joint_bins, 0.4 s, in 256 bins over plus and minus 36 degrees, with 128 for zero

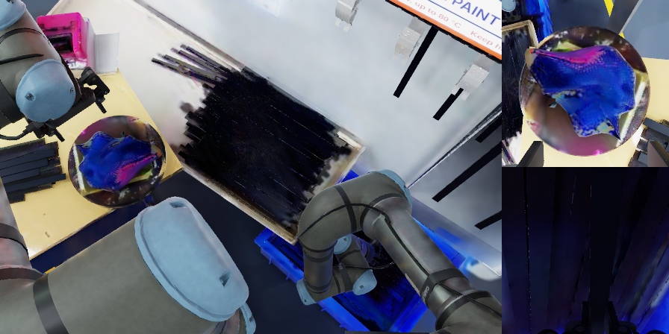R joints -69 -216 -72 2 59 -30, 341 -383 157, -1 -56 -83, 83 -47 30, 14. L joints -54 -92 -111 -74 89 175, 437 368 1017, -12 -10 -99, -65 76 0, 88. Camera 44 39 1903, 33 1 -94, 2 -100 0

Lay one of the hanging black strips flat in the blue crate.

128 126 131 127 128 128 0 128 128 128 128 128 128 255
